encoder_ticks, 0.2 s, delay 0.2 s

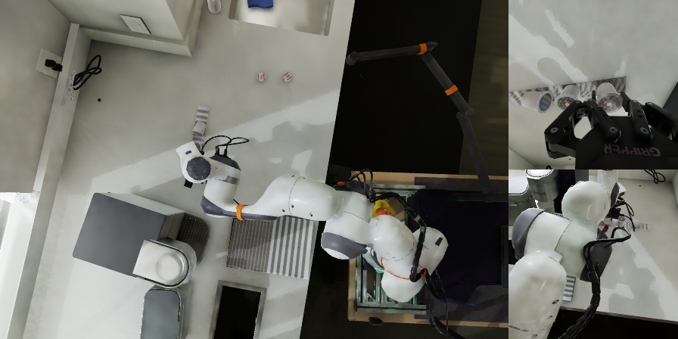R joints -35 46 18 -77 -16 134 4, 742 -288 51, 21 -7 -98, 31 95 0, 50. Camera 508 -186 1429, 0 -8 -100, -100 -4 0
1652,2572,2257,1174,1864,3574,2094,50

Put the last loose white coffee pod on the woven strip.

1652,2580,2257,1184,1863,3577,2093,9
